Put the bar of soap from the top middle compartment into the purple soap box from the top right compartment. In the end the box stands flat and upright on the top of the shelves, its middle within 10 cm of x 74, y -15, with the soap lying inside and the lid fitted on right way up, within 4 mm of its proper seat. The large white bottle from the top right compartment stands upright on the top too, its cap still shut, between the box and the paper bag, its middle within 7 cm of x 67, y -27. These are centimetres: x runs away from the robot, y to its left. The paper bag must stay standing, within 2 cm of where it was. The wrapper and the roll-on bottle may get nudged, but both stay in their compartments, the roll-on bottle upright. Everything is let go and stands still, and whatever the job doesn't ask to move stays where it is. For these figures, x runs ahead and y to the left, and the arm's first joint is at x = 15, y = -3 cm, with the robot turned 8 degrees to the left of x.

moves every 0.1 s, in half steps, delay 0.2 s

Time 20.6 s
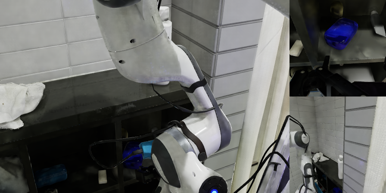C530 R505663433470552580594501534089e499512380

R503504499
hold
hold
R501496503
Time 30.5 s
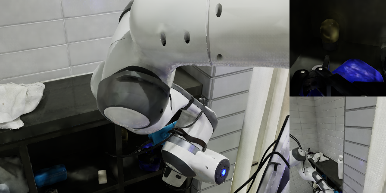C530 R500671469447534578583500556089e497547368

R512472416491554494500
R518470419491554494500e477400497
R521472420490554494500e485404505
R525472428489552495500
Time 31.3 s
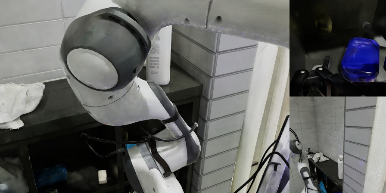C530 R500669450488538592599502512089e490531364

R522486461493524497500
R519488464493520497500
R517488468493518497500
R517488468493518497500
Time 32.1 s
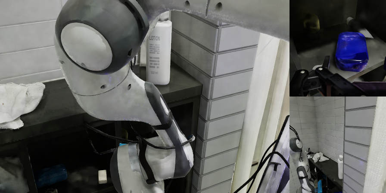C530 R503668444507540592600501492089e490526364

R515490484493506497500
R515490484494504498500
R515490484494504498500
R510490485
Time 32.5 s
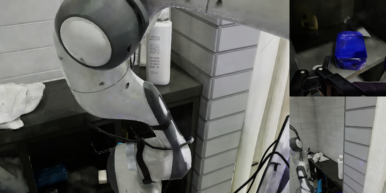C530 R503668443509540591599501489089e490525365

R506492490
R502494494
R501496498
hold
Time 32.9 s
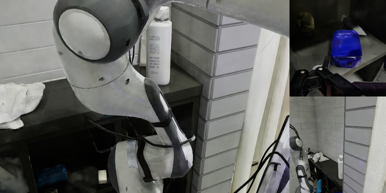C530 R505667441511542590599500488089e490523365

hold
R497504501
R497504501
R497504501
R497504501
R497504501
R497504501
R497504501
R497504501
R497504501
R497504501
R497504501
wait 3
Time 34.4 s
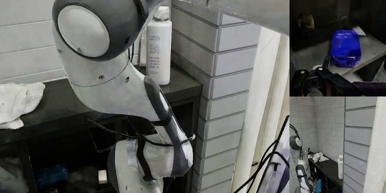C530 R505667441511543590599500488089e490522365

hold
hold
hold
hold
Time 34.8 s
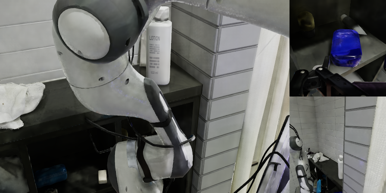C530 R504667441511543590599500488089e490523365

R500498506496494500500
R497500512493488501500
R492506519487478501500
R493510523482472501500
R498514538484480502500
R504518545488490504500
R505520541491496505500
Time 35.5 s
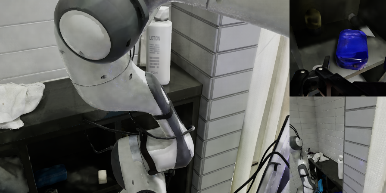C530 R502668444503546589600498498089e490523365

R500528537491498505500
R502532533493500506500
R501534529494500504500
R502530522494500504500
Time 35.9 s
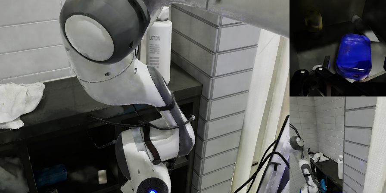C530 R503669450500548588600498501089e492524368

R501530518492500503500
R501530513492500503500
R502530512493500501500
R504530512495500502500
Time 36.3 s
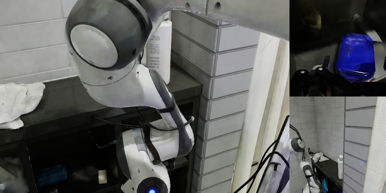C530 R502671453500548588600499501089e493527370

R504528510495498502500e521512534
R503524508493498501500e519506533
R504518506493500501500
R502512505
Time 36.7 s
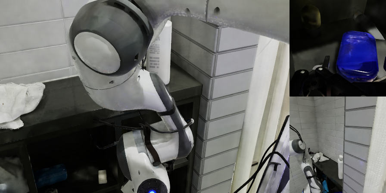C530 R502674454500548588600499501089e493529371

R498508504
R497508501
R498508499
R502506501
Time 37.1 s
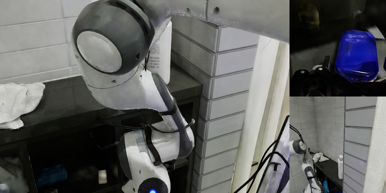C530 R503675455500549587600500500089e494530372

R504504502
hold
hold
R497496497
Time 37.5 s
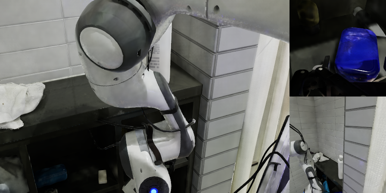C530 R503676455499550587600500501089e495530374

R495496496
R497496497
R499496497
R501496498
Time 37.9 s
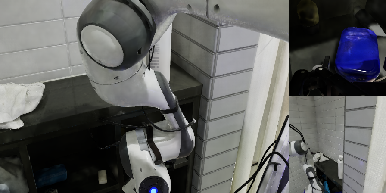C530 R503677455499551586600500501089e496530375

R503496499
R503496499
R503496499
R503496499
R503496499
R503496499
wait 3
